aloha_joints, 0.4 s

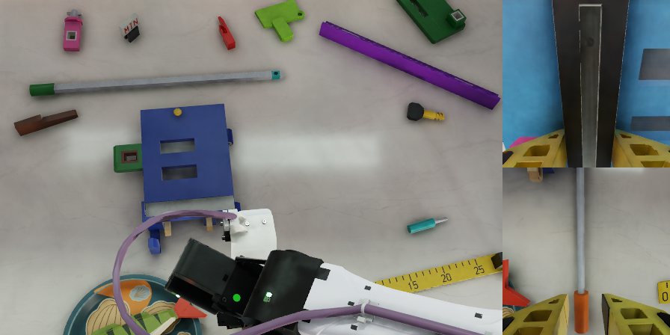R joints 65 94 63 -48 17 57, 184 -32 76, 34 5 -94, 11 -99 -1, 22. L joints 24 117 87 -59 -1 -34, 353 466 42, 0 4 -100, 84 -54 -2, 28. Camera 3 2 859, 40 -5 -91, -3 -100 4
[0.415, 2.037, 1.522, -1.035, -0.026, -0.593, 0.30, 1.138, 1.643, 1.106, -0.838, 0.296, 0.998, 0.23]

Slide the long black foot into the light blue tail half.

[0.417, 1.992, 1.571, -1.111, -0.010, -0.588, 0.00, 1.138, 1.643, 1.106, -0.838, 0.296, 0.998, 0.23]
